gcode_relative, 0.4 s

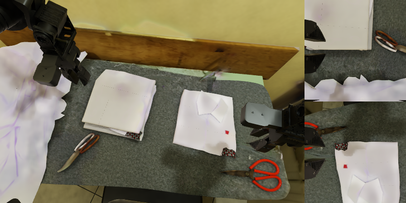R 305 -293 181, 1 -1 -100, 99 -14 1, 24. L 446 299 178, 0 0 -100, 8 100 0, 26. Camera 157 12 758, 38 4 -92, 11 -99 0

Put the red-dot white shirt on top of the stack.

T1 G91 G1 X4.2 Y-14.3 Z6.5 A0.2 B0.3 C-0.2 S26.1
T2 G91 G1 X0.0 Y0.0 Z0.0 A0.0 B0.0 C0.0 S25.9
